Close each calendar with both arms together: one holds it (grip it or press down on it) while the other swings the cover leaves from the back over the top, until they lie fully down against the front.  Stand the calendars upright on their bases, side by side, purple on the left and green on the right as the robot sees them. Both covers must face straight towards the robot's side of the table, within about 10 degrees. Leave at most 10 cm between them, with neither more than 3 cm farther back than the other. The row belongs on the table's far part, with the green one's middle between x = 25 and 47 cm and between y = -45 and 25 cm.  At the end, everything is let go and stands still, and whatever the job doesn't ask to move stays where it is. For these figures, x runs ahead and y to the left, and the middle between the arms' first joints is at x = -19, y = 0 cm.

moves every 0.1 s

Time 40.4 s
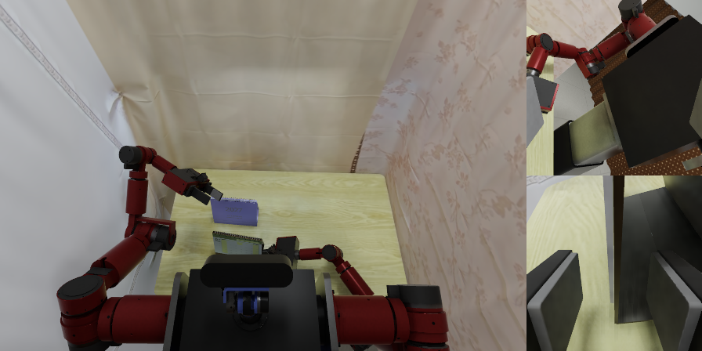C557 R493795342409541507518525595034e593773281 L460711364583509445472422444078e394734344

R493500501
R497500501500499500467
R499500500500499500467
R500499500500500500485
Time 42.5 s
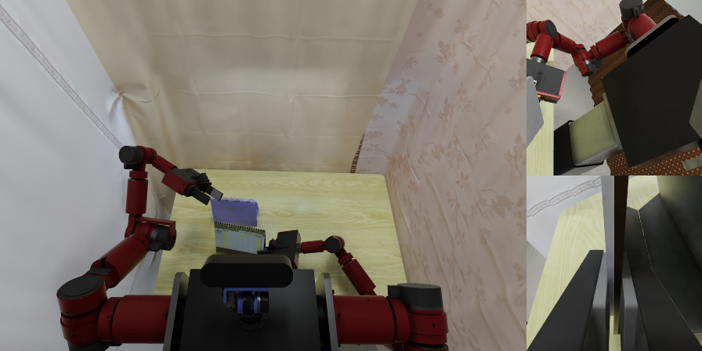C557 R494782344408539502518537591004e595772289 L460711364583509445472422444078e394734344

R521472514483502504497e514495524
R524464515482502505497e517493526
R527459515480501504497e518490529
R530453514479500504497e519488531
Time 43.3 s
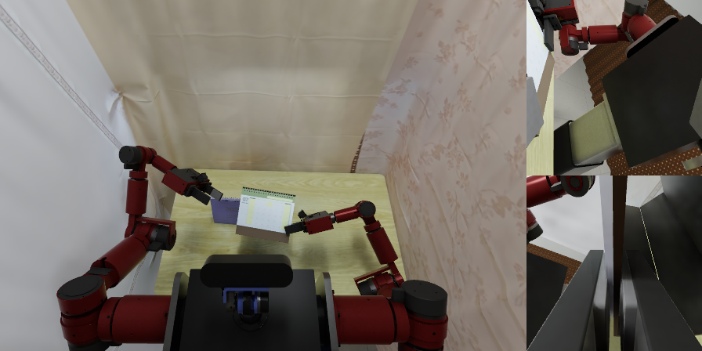C557 R519742351404521481509586551004e610762311 L460711364583509445472422444078e394734344

R529457499487497502497e515484520
R524464498490497501497e512487515
R518474498493498500497e508489512
R511484499497499501497e505494506
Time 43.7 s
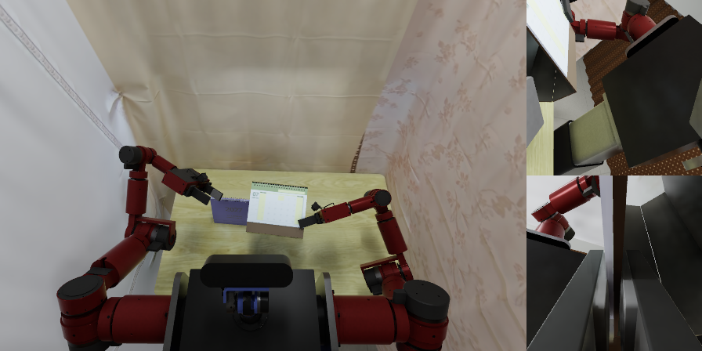C557 R528728350405517475506592538004e614757317 L460711364583509445472422444078e394734344

R504494500e502498502
hold
hold
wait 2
L501500500499500501500e500499500
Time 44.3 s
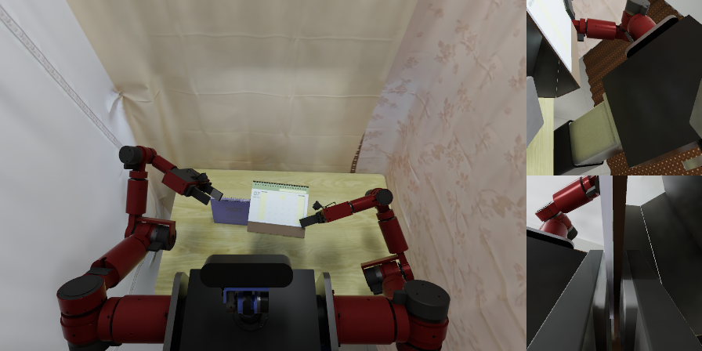C557 R529728350405516474505592538004e615757318 L460711364583509445472422444078e394734344

L503502502496499503500e502501500
L505504504492497504500e504503498
L509505506489495506500e506505497
L511508508486494508500e508506496
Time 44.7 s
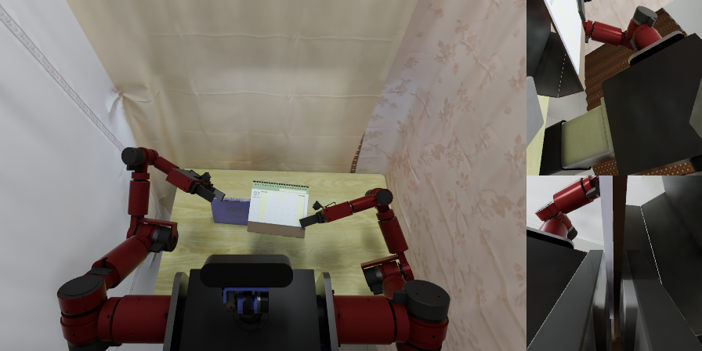C557 R529728350405516474505592538004e615757318 L463713366586509449482413454078e396735343

L512509509483493508500e510507495
L514509510480492509500e511508494
L515511510478492509500e512508494
L515512511477492509500e512508493
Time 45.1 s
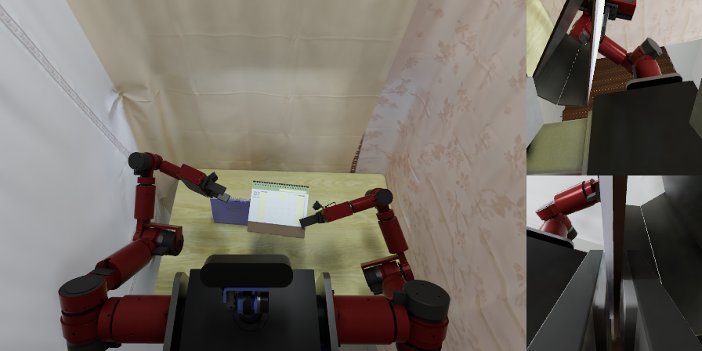C557 R529728350405516474505592538004e615757318 L469717371590507458500401483078e401739340

L516513512476491510500e513508493
L515513513475491509500e513508492
L514513512475491508500e513508491
L514514512475491508500e513508491
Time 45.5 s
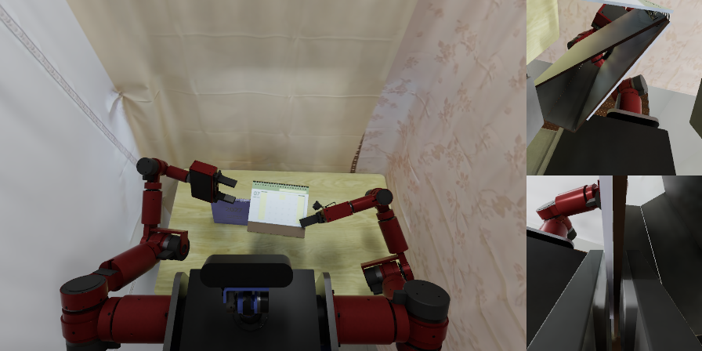C557 R529728350405516474505592538004e615757318 L475723377595507469514404523078e406742337

L513513512475491507500e513508491
L511513511476491506500e512507491
L510512510478492505500e511507491
L509511508480493504500e510505492
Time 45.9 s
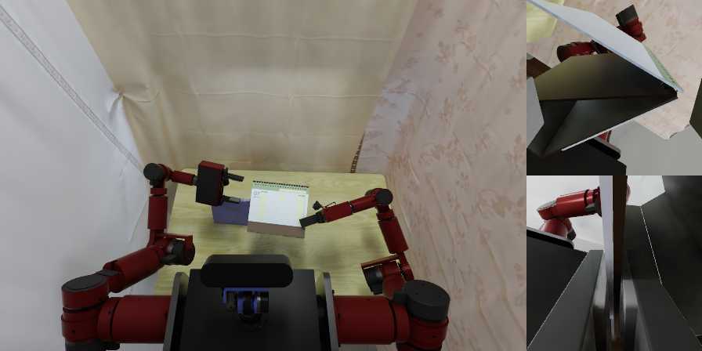C557 R529728350405516474505592538004e615757318 L479728382598507479517418554078e411744333

L507510507483494503500e509504493
L505508506487495502500e507503495
L504505504490497501500e505502496
L503503502494498501500e503501498
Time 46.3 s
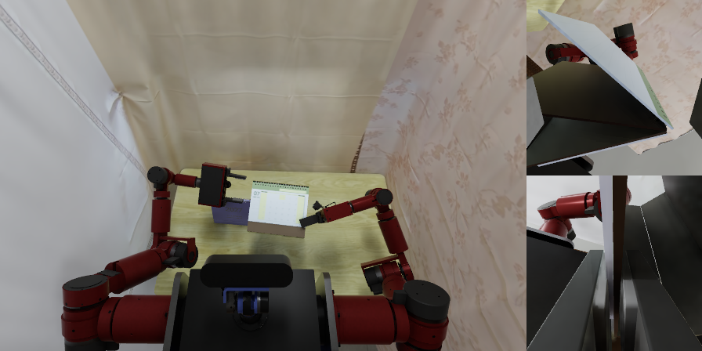C557 R529728350405516474505592538004e615757318 L481732385599506485515432572078e414746331

Le501501499
hold
hold
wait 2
L506500499
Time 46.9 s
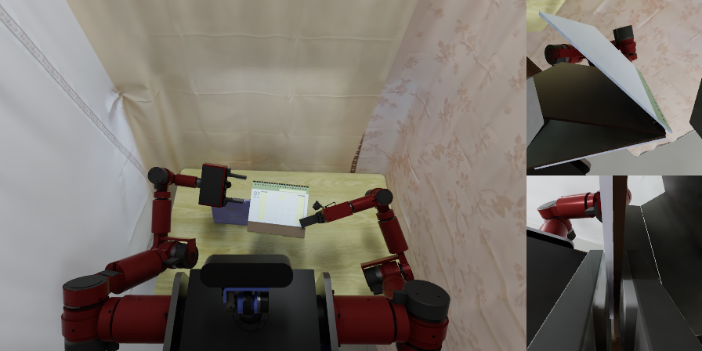C557 R529728350405516474505592538004e615757318 L482732385599507486515433573078e414746331

L512500498
L514499498
L512499498
L512500497
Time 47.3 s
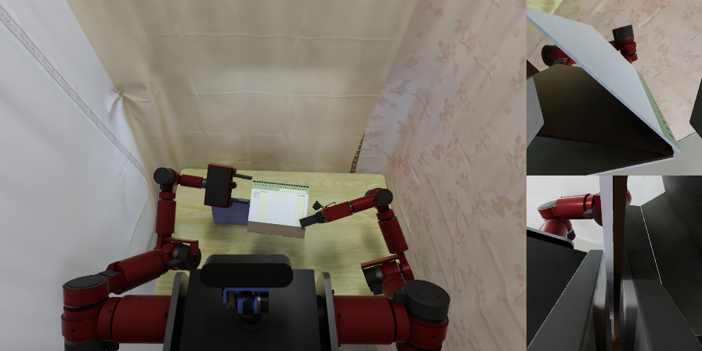C557 R529728350405516474505592538004e615757318 L487732384599507486515433573078e417746330

L513500497e497503500
L514500498e496503500
L510503498
L510500499501501500500
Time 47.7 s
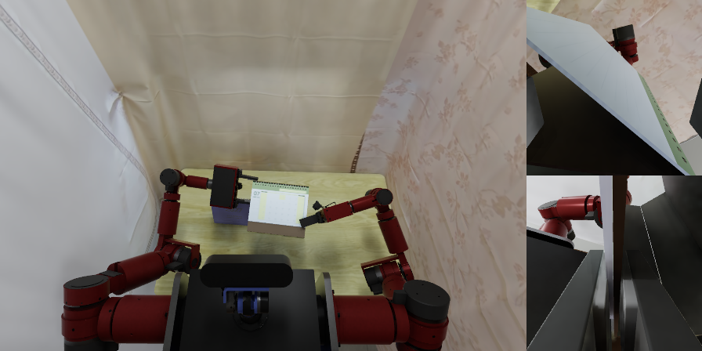C557 R529728350405516474505592538004e615757318 L492732384599507486515433573078e417747329

L512499500502500500500
L508497506508500500495
L503496511514500500495e488495510
L501496513516499500492e487496510
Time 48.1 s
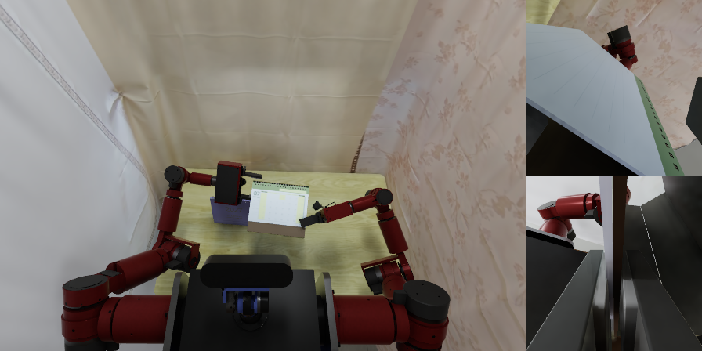C557 R529728350405516474505592538004e615757318 L496731387599508488514423562071e416744332

L501499512516499501492
L502496511515498500492
L501494511515498500492
L501493511515498500492
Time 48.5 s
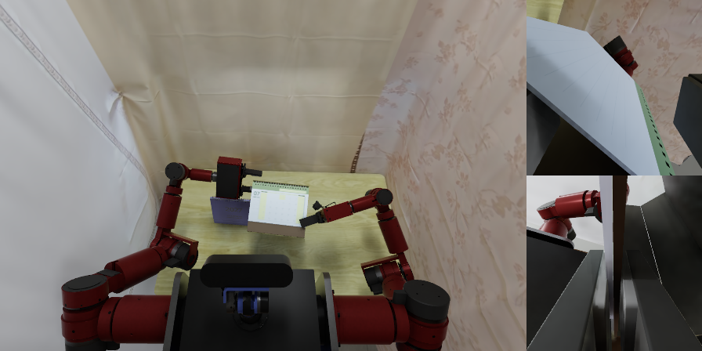C557 R529728350405516474505592538004e615757318 L496729392599510493513410542058e414743334

L501493511515498499492
L501492509515498499492
L501491509515498499492e494498504
L501490508516498498492e494499503
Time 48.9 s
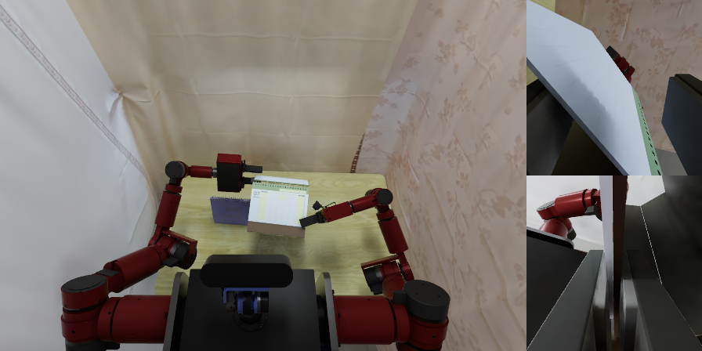C557 R529728350405516474505592539004e615757318 L497726396600509498510403523047e413742335

L501490507516498499492
L501489506515498498492
L501488505515497498492
L501488504515497497493
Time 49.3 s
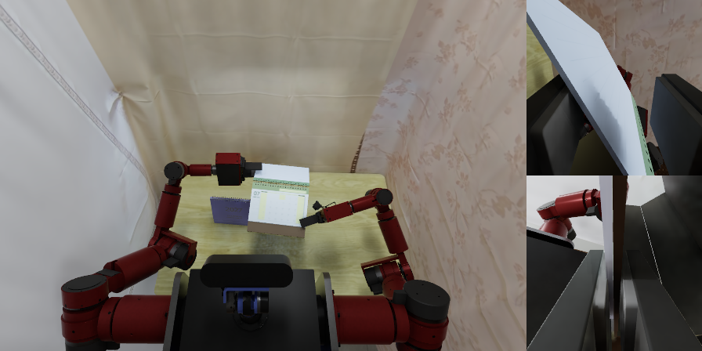C557 R529728350405516474505592538004e615757318 L497721399600507504507400499035e413742335

L501488502515498497500
L500488501514499497500
L500487501515500496500
L500487500515500496495
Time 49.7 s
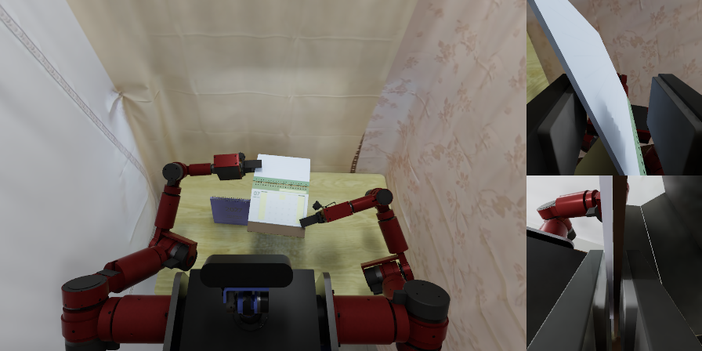C557 R529728350405516474505592538004e615757318 L497715399600499506501404472030e413743335

L500487499514500497495
L500487497515500497500e494501502
L500487496515500496500e494501502
L499490496515501497500
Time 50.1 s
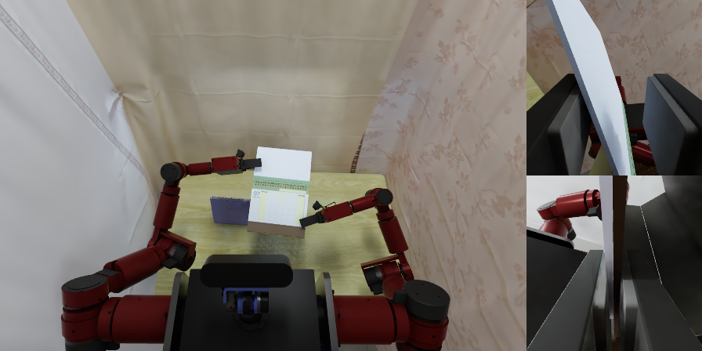C557 R529728350405516474505592538004e615757318 L497709398600492505495413451027e412743335

L499489495515501497500
L498489494514501496495
L498489492515501496495
L499490491515501497500
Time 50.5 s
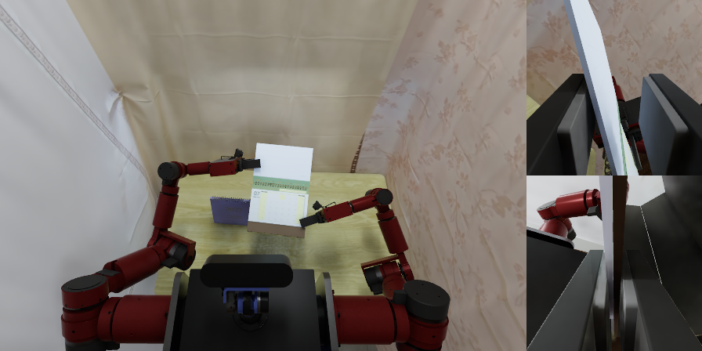C557 R529728350405516474505592538004e615757318 L497705395599486501490426434023e412742335

L499491491514501497500
L499492491515501497500
L499493489515501497500
L498493489515501497505
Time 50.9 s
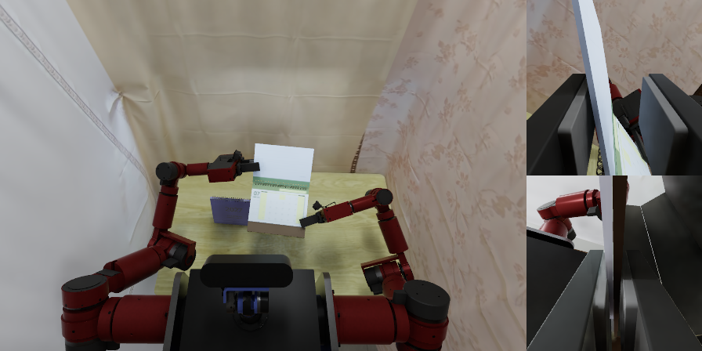C557 R529728350405516474505592538004e615757318 L496701390598481495485446417024e412743335

L498494488515502497505
L498496488515502498500
L498497488515501498500
L498498487515501497500
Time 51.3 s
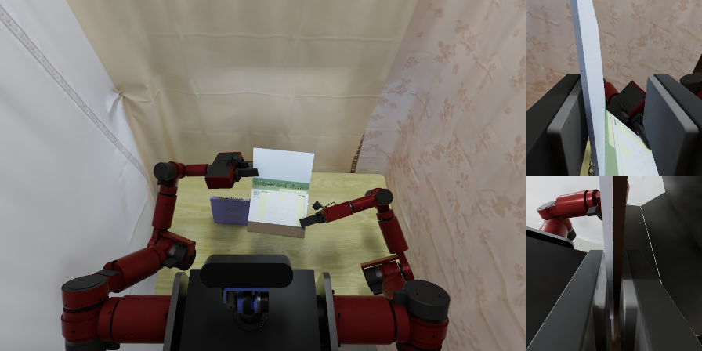C557 R529728350405516474505592538004e615757318 L495699385597480489482465408027e412743335

L499499487515502498500
L499500487514502498507
L498501487515501498507
L498503487515501499500
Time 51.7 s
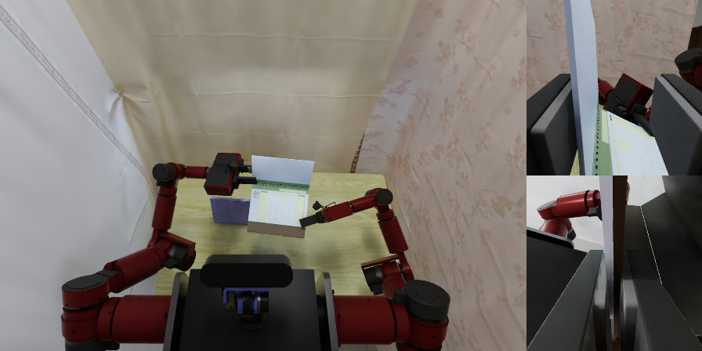C557 R529728350405516474505592538004e615757318 L494699379596480481479489403034e412743335

L498504488515502499500
L498505488515502498505
L498505488515501498505
L499503493508501499500
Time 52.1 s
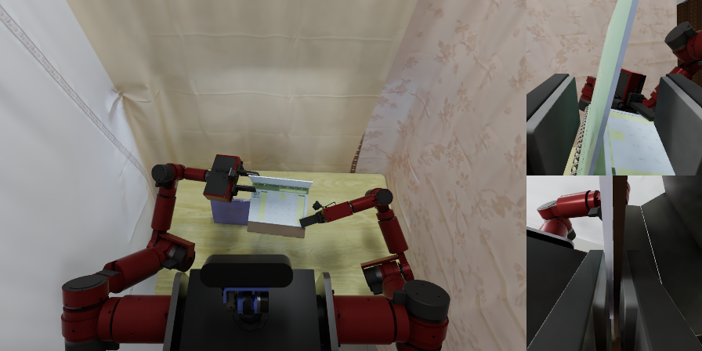C557 R529728350405516474505592538004e615757318 L494701373595483475477513404039e411744334

L499505494508501500500
L499508490514501499500
L499505494508500499500
L499505495508500500507
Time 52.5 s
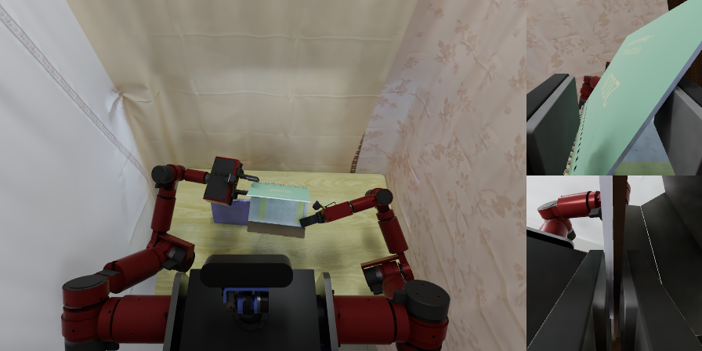C557 R529728350405516474505592538004e615757318 L493703370595486471476528407042e411745334

L499509491514501500507
L499506495508501500500
L499506496508501499500
L499510493513501499500
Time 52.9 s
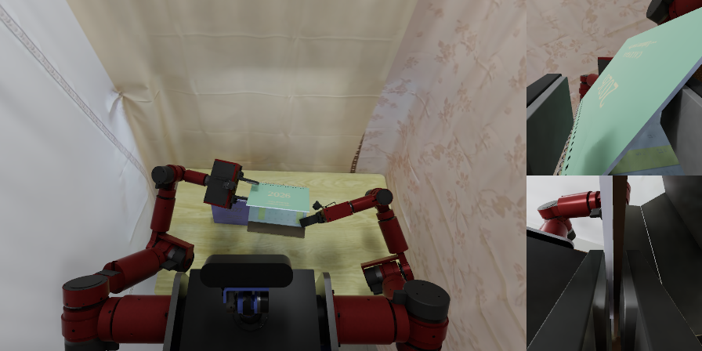C557 R529728350405516474505592538004e615757318 L493707367594490468475544414046e410745334

L500507495508500500500
L499508496509500500508
L499512494513501499508
L500508496508500500500
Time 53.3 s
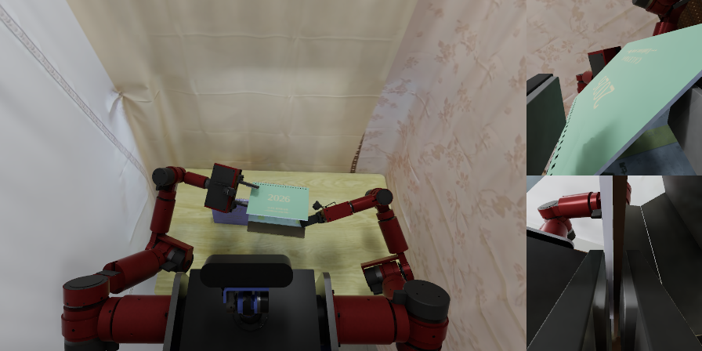C557 R529728350405516474505592538004e615757318 L492711365594495466475557422054e409746333

L499508498509500500500
L499512497513500499500
L500509498508500500500
L499506493502502501500
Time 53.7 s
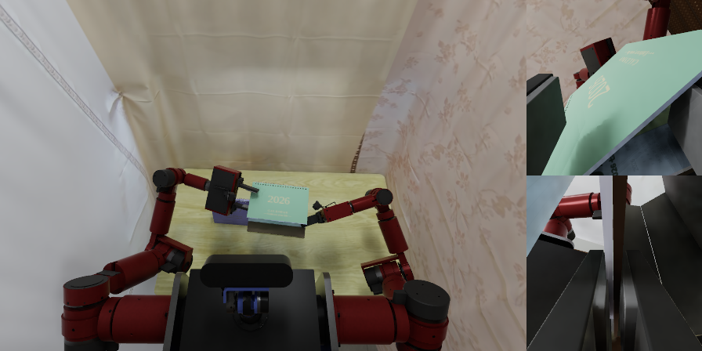C557 R529728350405516474505592538004e615757318 L492714364594499465474566430054e408747333

L498505488501504502500
L498506488501504502500
L499504492500503501500
L497504492500503501500
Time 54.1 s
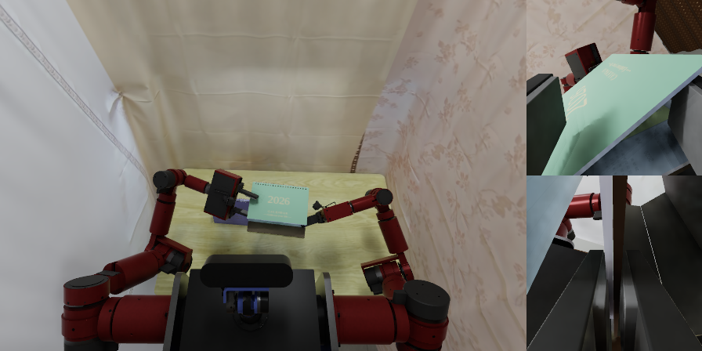C557 R529728350405516474505592538004e615757318 L491716359592501460469566432054e408748332

L494505490500504502500
L492505489500505502500
L495503493500503501500
L493501498500502501500
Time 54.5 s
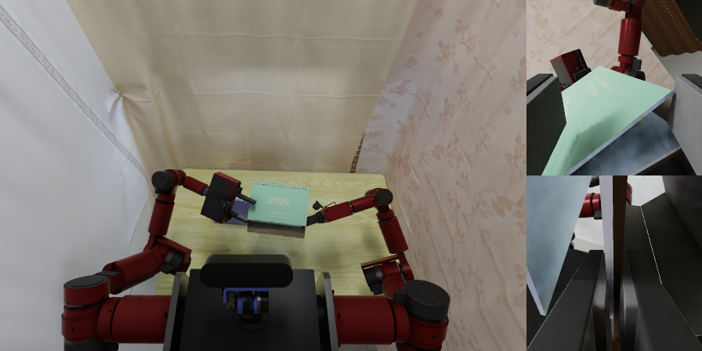C557 R529728350405516474505592538004e615757318 L488718355589503455464566434054e406748333

L488500499500504502500
L487500500501503502500
L488500501501503501500
L493500501
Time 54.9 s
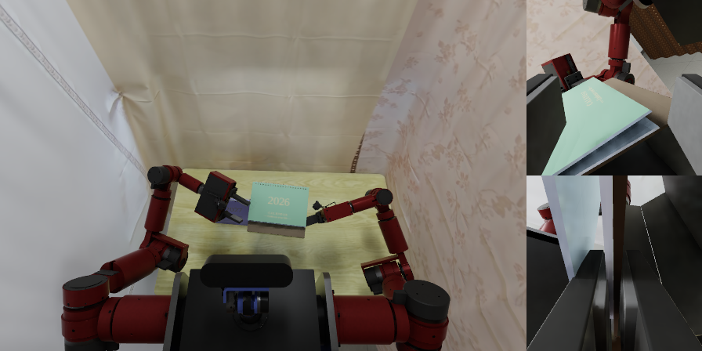C557 R529728350405516474505592538004e615757318 L483718355586505450459565436054e404746335

L494495502500502501500
L491492501500503502500
L489491502500503502500
L491492502501503501500
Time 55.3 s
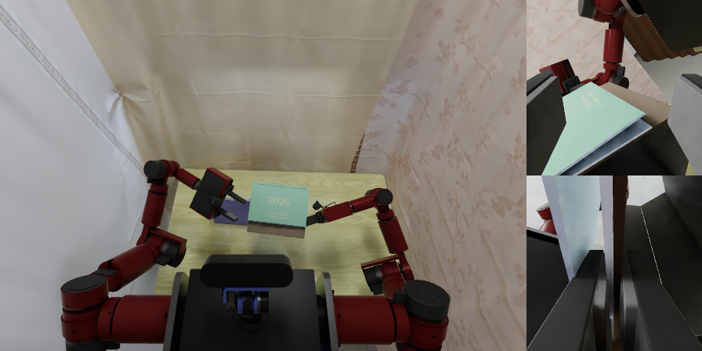C557 R529728350405516474505592538004e615757318 L480715355584507446455564438054e402742338

L494491502501503501500
L495488501500504502500
L495487501500504502500
L496489501501503501500
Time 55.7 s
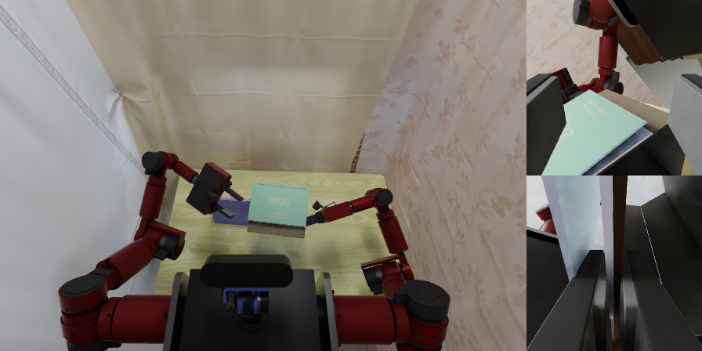C557 R529728350405516474505592538004e615757318 L477711356580509441450563441054e402736342

L498494501
hold
hold
hold
R500501501e500500500
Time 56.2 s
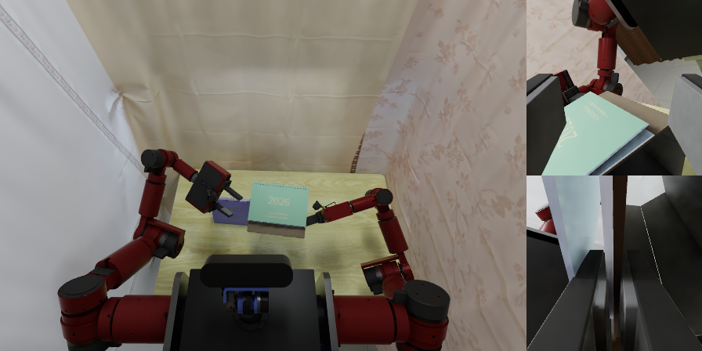C557 R529728350405516474505592538004e615757318 L477710356580510441449564442054e402735343

R501503507502502500497e499500501
R503505514506503500497e498500501
R504508521508504500497e497500502
R505511526510505500497e496500502
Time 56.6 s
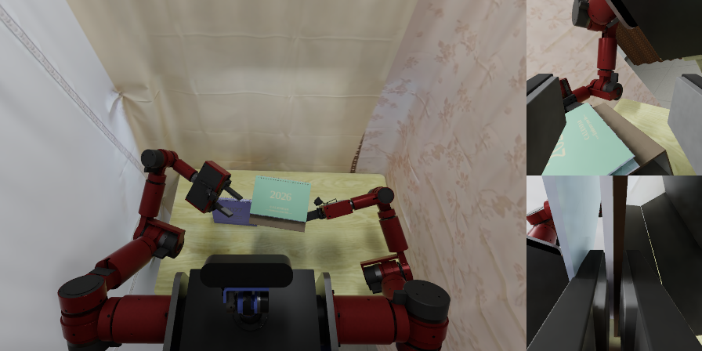C557 R530730356404518480507589545004e614757318 L477710356580510441449564442054e402735343

R507514530511505500497e496500503
R509516533512505499497e495500503
R510519534514506498497e494500503
R511522534514505498497e493501503
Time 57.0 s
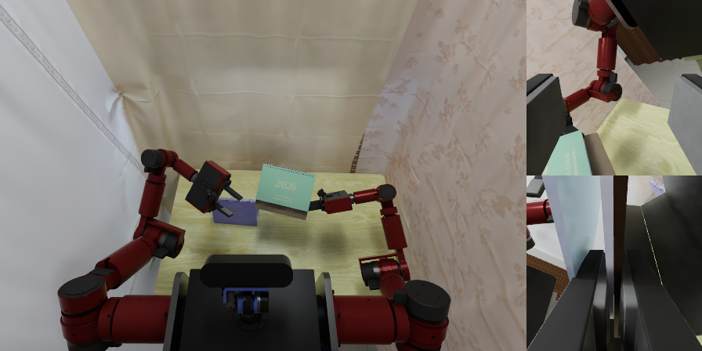C557 R534738370403523492514577562004e612757319 L477710356580510441449564442054e402735343

R512525533514504498497e492500504
R512527532514503497497e492500504
R512531528513502496497e492500504
R511532524512501496497e492500504
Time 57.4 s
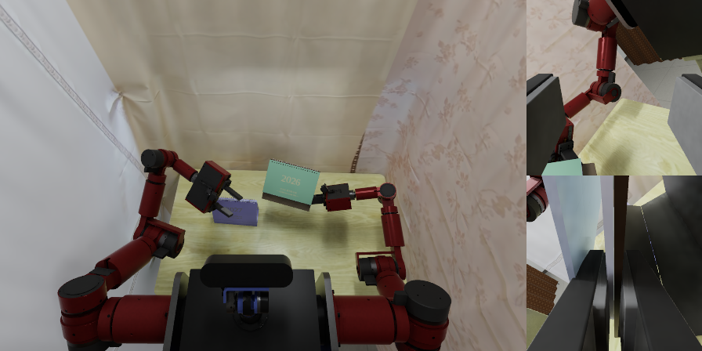C557 R540751384404529503521561577004e609757321 L477710356580510441449564442054e402735343

R509533519512499495497e491500504
R506533514511497495497e491499504
R504533509510496496497e492499504
R502533505510495497497e492500503
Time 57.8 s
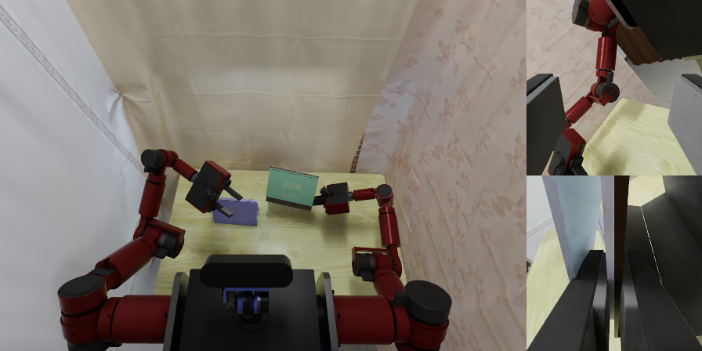C557 R543768390407537505521542588004e605757323 L477710356580510441449564442054e402735343

R499531501509494497497e492500503
R497528498507493497497e492499504
R496525495506492498497e492499504
R495521494506493499497e493499503
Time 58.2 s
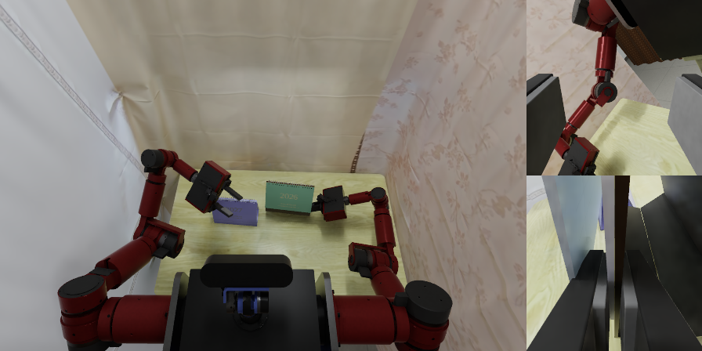C557 R543781389409541499513530594004e602757324 L477710356580510441449564442054e402735343

R494517494505494500497e495500501
R495514494504495500497e496500501
R496510495503496500497e497500501
R497505496e498500501
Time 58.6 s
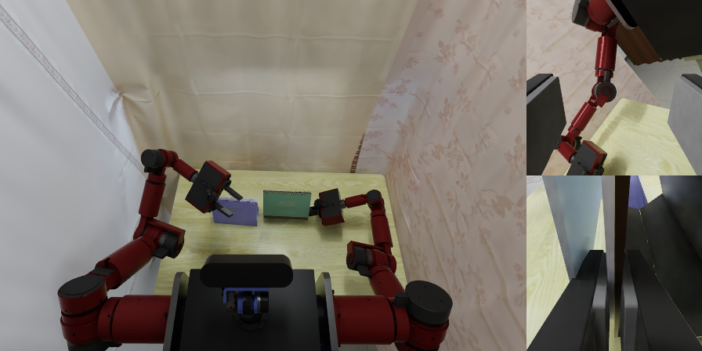C557 R541786387409541495506525597004e600757324 L477710356580510441449564442054e402735343

R499501499e499500500
hold
hold
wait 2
R500506499
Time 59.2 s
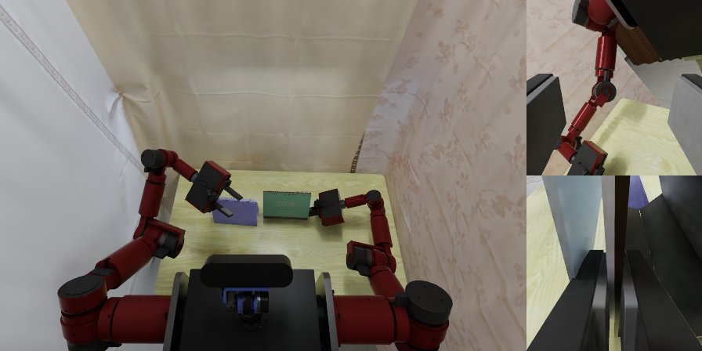C557 R541787387409541495506525597004e600757324 L477710356580510441449564442054e402735343

R500511500
R500512500
R500512500
R500511500
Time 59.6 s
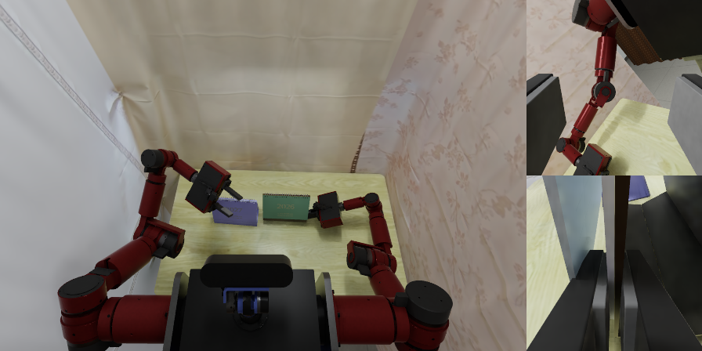C557 R540792387409541495506525597004e601757324 L477710356580510441449564442054e402735343

R501508500
R501506500
R500504500
R500502500500500500516
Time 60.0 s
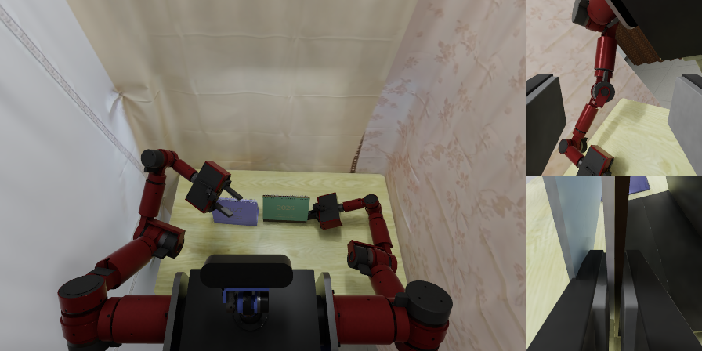C557 R540794387409541495506525597009e601756325 L477710356580510441449564442054e402735343

R501501500500500500516
R501500500500500500505
hold
hold
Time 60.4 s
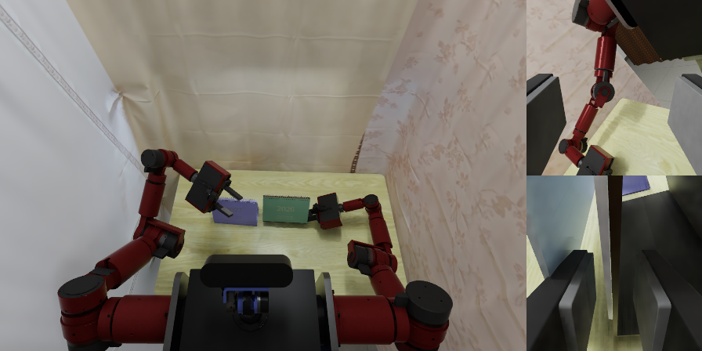C557 R540794386409541495505525597020e601756325 L477710356580510441449564442054e402735343

hold
R505499500500499497500
R510498500500498494500
R512497501500498493505
R512497501500499493505
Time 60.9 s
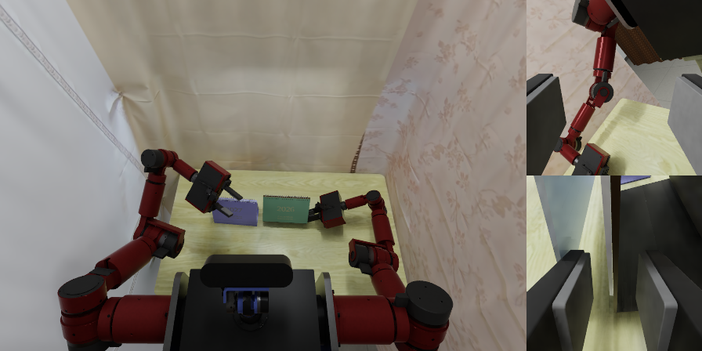C557 R544793386412547492505525597023e602755326 L477710356580510441449564442054e402735343

R512497501500499493505
R511498500499498493500
R507499501500499496500
R503495501500500497512
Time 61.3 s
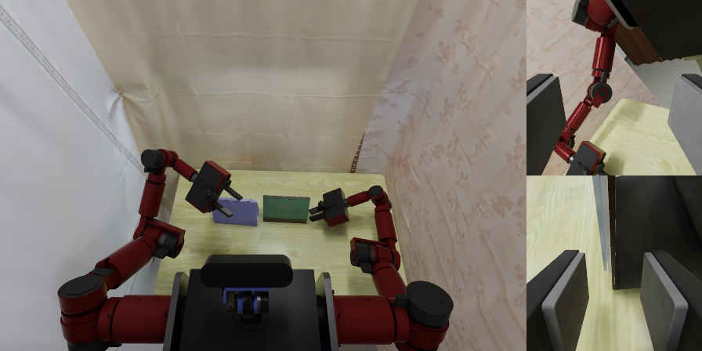C557 R548792387417555491506525597032e603753327 L477710356580510441449564442054e402735343

R502491499500499497512
R501489500500499497515
R500489501500500497513
R499488500500499498516
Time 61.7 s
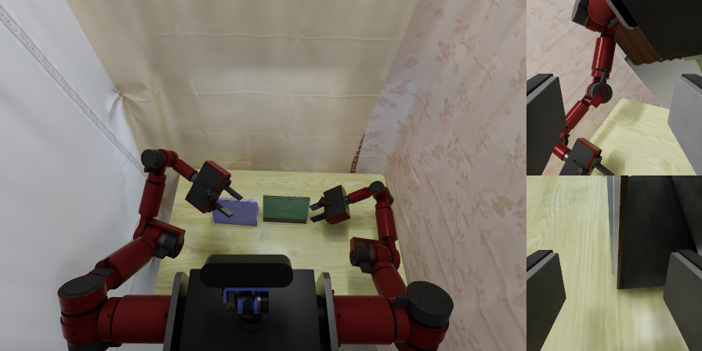C557 R549788387419558490506525597053e603753328 L477710356580510441449564442054e402735343

R499488500500499498513
R500488501500500498515
R500489500500499498513
R500494500
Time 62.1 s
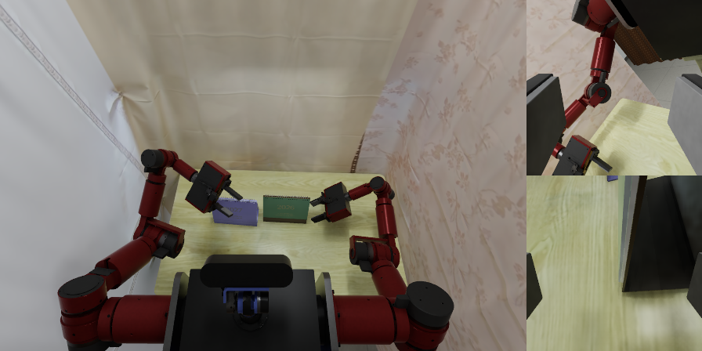C557 R549783387421561489505525597078e603751329 L477710356580510441449564442054e402735343

hold
hold
hold
hold
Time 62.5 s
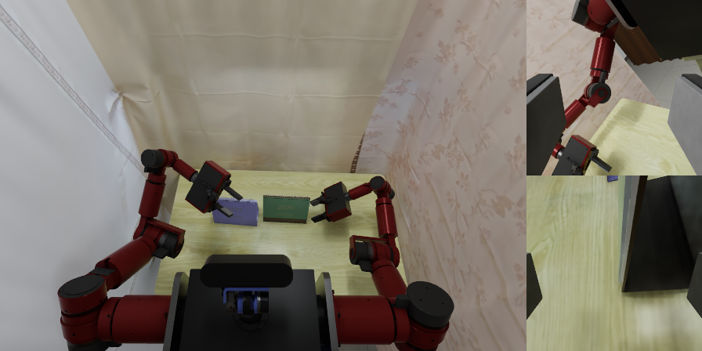C557 R549783387421561489505525597078e603751330 L477710356580510441449564442054e402735343

hold
hold
hold
hold
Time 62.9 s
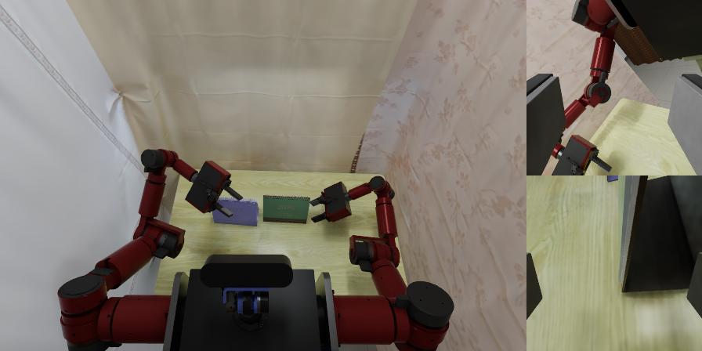C557 R549783387421561489505525597078e603751330 L477710356580510441449564442054e402735343

hold
hold
hold
hold
